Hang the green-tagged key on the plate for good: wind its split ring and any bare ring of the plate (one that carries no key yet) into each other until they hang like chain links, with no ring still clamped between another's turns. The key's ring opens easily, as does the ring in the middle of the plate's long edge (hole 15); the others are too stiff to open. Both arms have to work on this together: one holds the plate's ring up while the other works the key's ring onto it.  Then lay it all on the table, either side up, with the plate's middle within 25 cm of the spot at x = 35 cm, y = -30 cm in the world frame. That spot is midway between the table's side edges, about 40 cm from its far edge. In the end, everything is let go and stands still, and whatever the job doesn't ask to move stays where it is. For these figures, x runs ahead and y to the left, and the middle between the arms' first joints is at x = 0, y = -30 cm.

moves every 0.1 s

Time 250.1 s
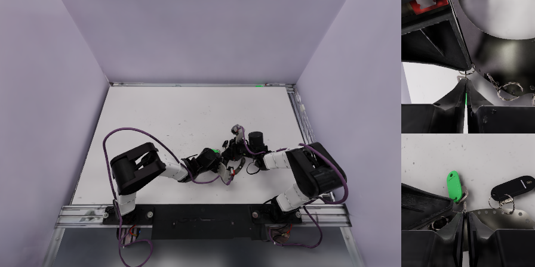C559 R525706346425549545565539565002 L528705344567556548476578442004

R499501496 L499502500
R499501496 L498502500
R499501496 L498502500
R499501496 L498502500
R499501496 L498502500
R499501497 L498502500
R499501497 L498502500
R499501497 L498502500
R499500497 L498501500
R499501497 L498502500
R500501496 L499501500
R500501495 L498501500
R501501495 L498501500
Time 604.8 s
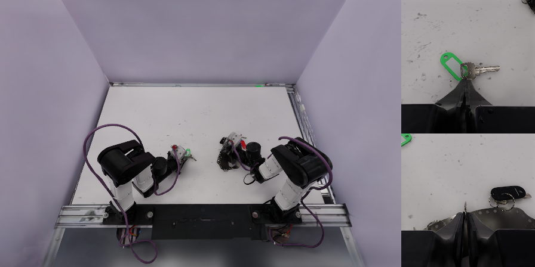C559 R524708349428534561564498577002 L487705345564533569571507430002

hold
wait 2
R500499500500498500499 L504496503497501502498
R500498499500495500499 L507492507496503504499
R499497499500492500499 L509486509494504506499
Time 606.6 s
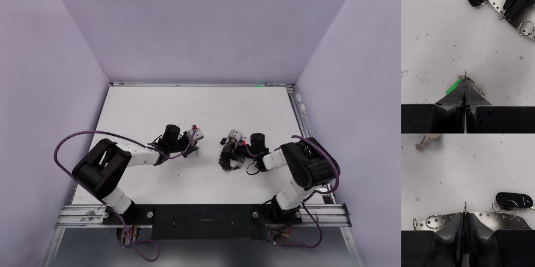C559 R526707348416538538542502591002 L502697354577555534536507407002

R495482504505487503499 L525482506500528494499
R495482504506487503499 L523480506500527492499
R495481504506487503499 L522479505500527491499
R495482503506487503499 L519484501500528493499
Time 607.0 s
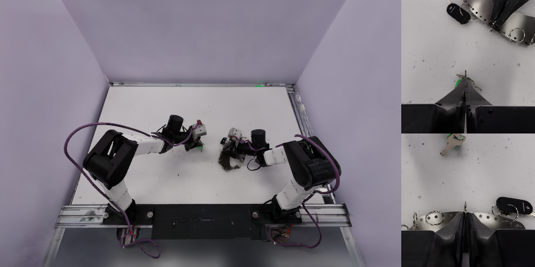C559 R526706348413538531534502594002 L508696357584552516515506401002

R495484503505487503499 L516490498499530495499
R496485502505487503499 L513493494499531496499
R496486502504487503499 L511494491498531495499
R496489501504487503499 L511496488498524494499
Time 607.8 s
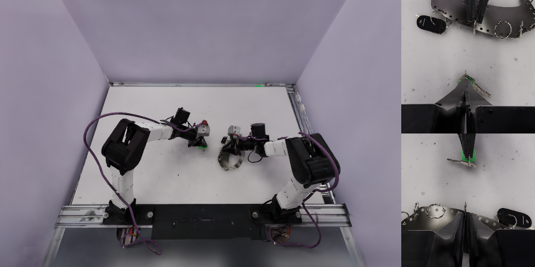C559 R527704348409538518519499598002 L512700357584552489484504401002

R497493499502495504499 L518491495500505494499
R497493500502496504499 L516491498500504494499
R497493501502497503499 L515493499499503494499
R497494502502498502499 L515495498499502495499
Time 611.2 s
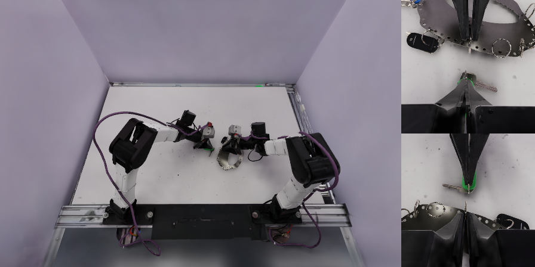C559 R526702348407534515515498599002 L519702354586548484480502402002

L507497498495503503499
L508499496495503503499
L508501494494504504499
L507503492493504504499
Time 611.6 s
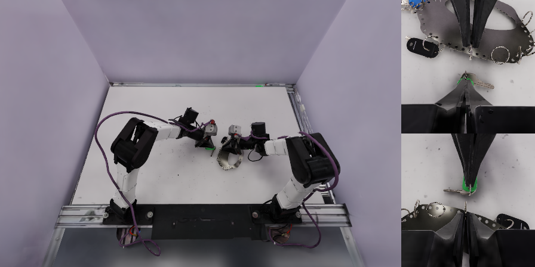C559 R526702348407534515515498599002 L521700354585550481479498402002

L507502493493504504499
L505502494495504503499
L503503495497503501499
L502503495499503500499
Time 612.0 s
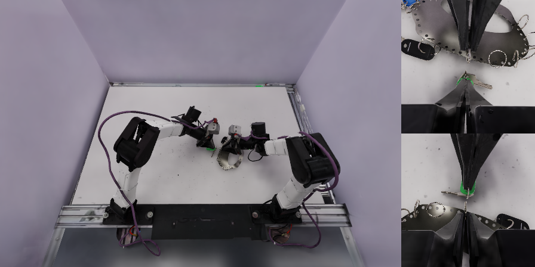C559 R526702348407534515515498599002 L522700354582552477478491403002

L503503496
L503502497
L503502498
L503500499
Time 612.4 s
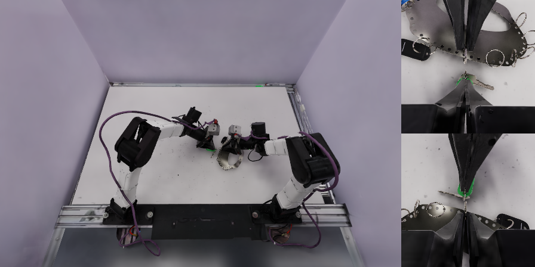C559 R526702348407534515515498599002 L522701353582552475477490403002

L502498501
L502497501
L501498501
hold
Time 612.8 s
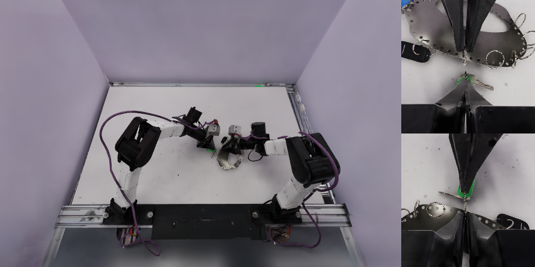C559 R526702348407534515515498599002 L522701353582551474476491403002

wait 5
L501499501
L502499501
L502498501
L503498501
L502498501
L502499501
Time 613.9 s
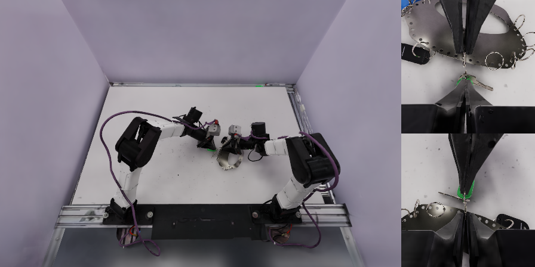C559 R526702348407534515515498599002 L523701352582551474475491404002

L501499502
L501499502
L501499502
hold
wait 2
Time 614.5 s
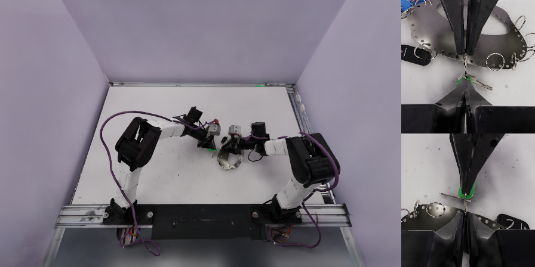C559 R526702348407534515515498599002 L523701353582551474475492404002

hold
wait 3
L501500500
hold
L503500500
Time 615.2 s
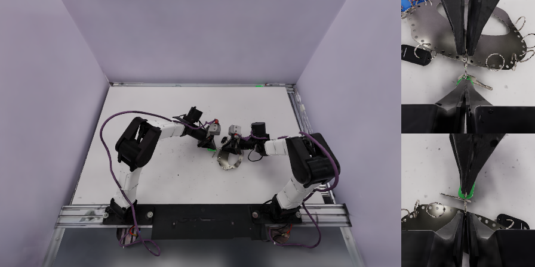C559 R526702348407534515515498599002 L523701353582551474475491403002

L504499500
L503499500
L503499500
L503499500
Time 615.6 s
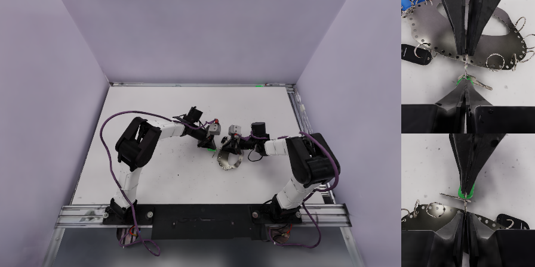C559 R526702348407534515515498599002 L523701353582551475476491403002

L503499500
L503499500
L503499500
L503499499
L502500499
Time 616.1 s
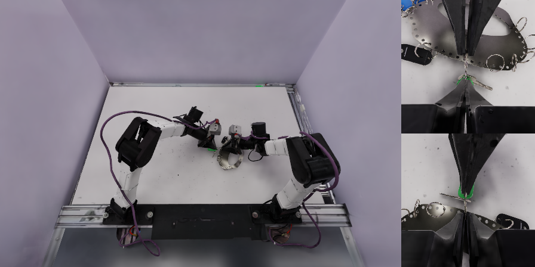C559 R526702349407535516516498599002 L524701353582552475476491403002

L502499499
hold
hold
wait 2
L501499500
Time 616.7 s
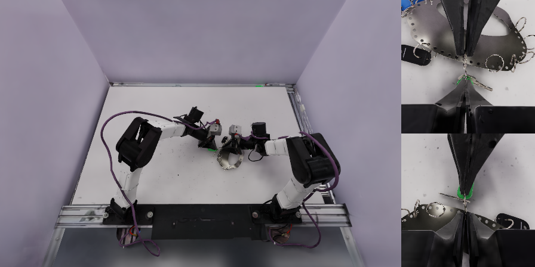C559 R526702349408535516516498599002 L524701353582552475476491403002

L502498500
L502498500
L502498500
L502498500
L502498501
L502499500
L502498500
L501498500
hold
hold
hold
hold
hold
hold
hold
hold
hold
L500499501
L500500501
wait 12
L499499502
L499500503
L499500503
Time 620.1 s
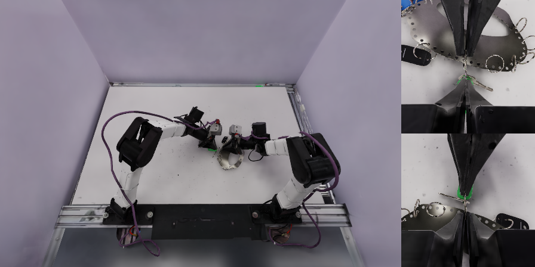C559 R527702349408535516516498599002 L524701353582552475476491403002

L499499502
L499498502
L499498502
L499498502
L499498502
L499498502
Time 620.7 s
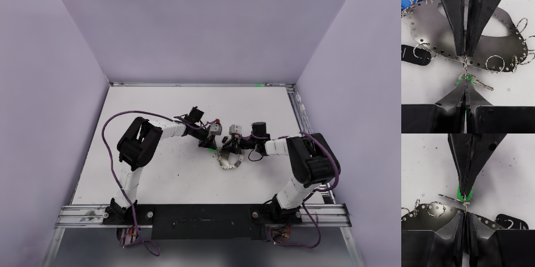C559 R527702349408534516516497599002 L524701353582551475476491403002

L499499501
hold
R500501498
hold
hold
hold
hold
hold
hold
hold
hold
hold
L498500500
L497501500
L498500500
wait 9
L498501500
L498501501
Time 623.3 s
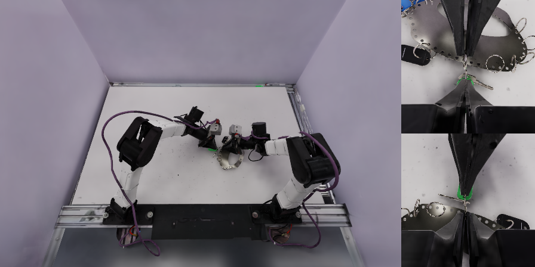C559 R527702349408535516516497599002 L524701353582551474475491404002

L498500500
hold
hold
hold
hold
hold
hold
hold
hold
hold
L498501500
L498501500
L498501500
L498501500
L498501500
L498501500
L498501500
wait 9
L499501501
L499501501
L499501501
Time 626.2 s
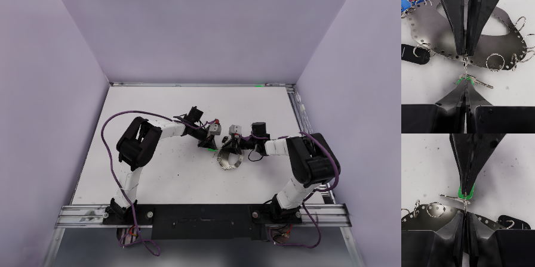C559 R526702348407534515516498599002 L524701353582551474475491404002

hold
R501500502
R502501503 L499502499
R502501503 L499502499
R502501503 L499502499
R502501503 L499502499
R502501503 L499502499
R502501503 L499502499
R502501503 L499502499
R502501503 L499502499
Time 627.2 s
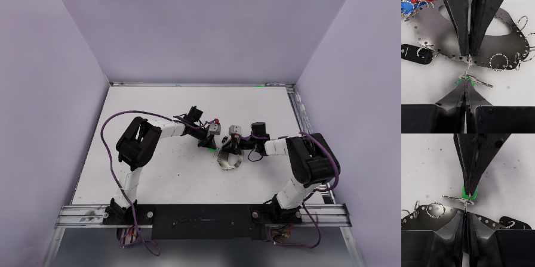C559 R526702348407534514515499599002 L524701353582551474475492404002

R501501502
R501501502
R500501502
R501500502
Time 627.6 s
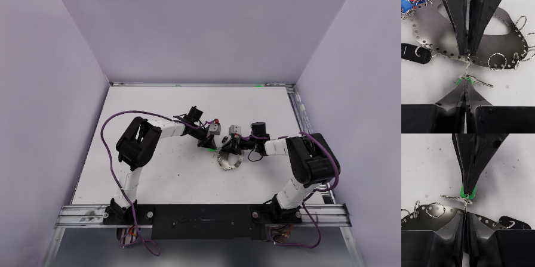C559 R526702348407534515515498599002 L523701353582551474475491404002

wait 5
L501501501
L502500500
L503500500
L504500500
L504500500
L504500500
L504500500
L504500500
L503499501
L502499502
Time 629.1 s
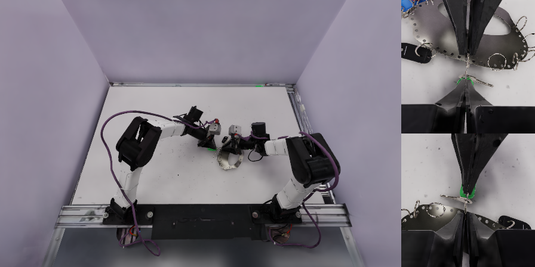C559 R526702348407534515515498599002 L524701353582551474475492404002

L502500502
hold
hold
hold
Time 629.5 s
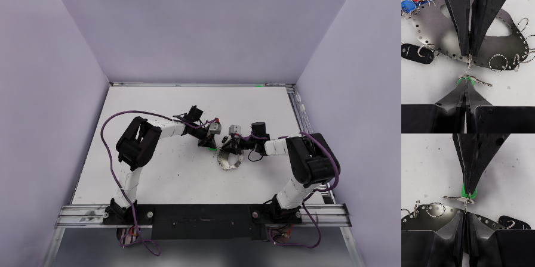C559 R526702348407534515515498599002 L524700354582551475476491403002

R500500499 L499503499
R500501499 L497504498499500501499
L497504498
L497504498
L498504497
L498504497
L498504497
L498503498
L498503498
L498504498
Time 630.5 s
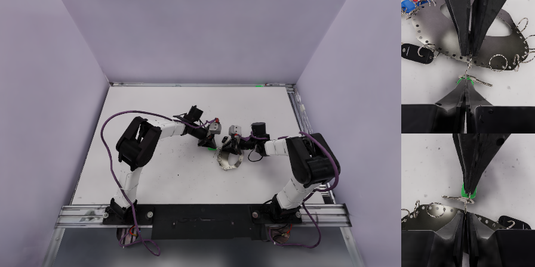C559 R526702348407534515515498599002 L524700354582551475476491403002

L498503497
L498503497
L498503497
L498503498
L499502498
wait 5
R499500499
R498501498 L500500499
